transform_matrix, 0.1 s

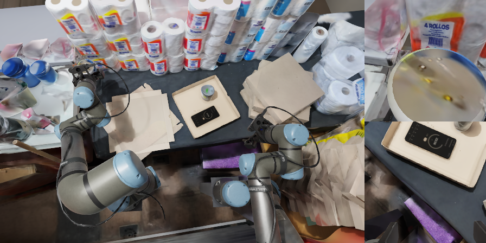R 278 -362 257, 26 19 -95, 76 -64 8, 88. L 622 431 280, 76 23 -61, 29 -96 -1, 81. Camera 67 0 1205, 29 -4 -96, -4 -100 3
right matrix: 0.596 0.761 0.256 0.278 0.742 -0.644 0.187 -0.362 0.307 0.079 -0.948 0.257; gripper: 0.088
left matrix: 0.585 0.286 0.759 0.622 0.169 -0.958 0.231 0.431 0.793 -0.007 -0.609 0.280; gripper: 0.081

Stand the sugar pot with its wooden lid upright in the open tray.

right matrix: 0.595 0.762 0.258 0.278 0.742 -0.643 0.188 -0.362 0.309 0.080 -0.948 0.257
left matrix: 0.587 0.280 0.759 0.623 0.166 -0.960 0.225 0.429 0.792 -0.006 -0.610 0.279; gripper: 0.041
